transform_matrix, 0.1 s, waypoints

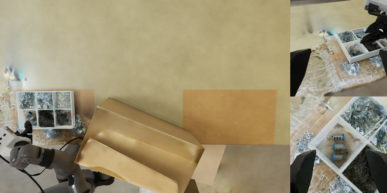R 304 135 112, 44 42 -79, 69 -73 0, 58. L 164 278 227, 89 -36 -28, -36 -93 2, 82. Camera 523 -384 950, -11 4 -99, 0 -100 -4
right matrix: 0.574 0.687 0.445 0.304 0.543 -0.726 0.421 0.135 0.612 0.000 -0.791 0.112; gripper: 0.058
left matrix: 0.262 -0.365 0.893 0.164 -0.085 -0.931 -0.355 0.278 0.961 0.017 -0.275 0.227; gripper: 0.082

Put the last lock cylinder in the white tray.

done
